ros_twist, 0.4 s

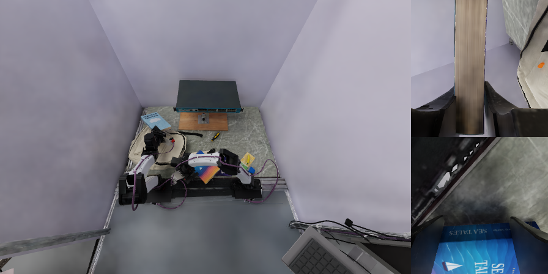R 91 88 26, -11 8 -99, 74 67 -3, 79. L 360 336 188, 95 -8 -29, -26 24 -93, 22. Camera -180 12 975, 51 -3 -86, -2 -100 3

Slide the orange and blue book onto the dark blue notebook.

right_twist: {linear: {x: 0.072, y: -0.065, z: 0.009}, angular: {x: -0.01, y: 0.01, z: -0.56}}
right_gripper: {position: 0.080}
left_twist: {linear: {x: 0.000, y: 0.000, z: 0.000}, angular: {x: 0.00, y: 0.00, z: 0.00}}
left_gripper: {position: 0.000}
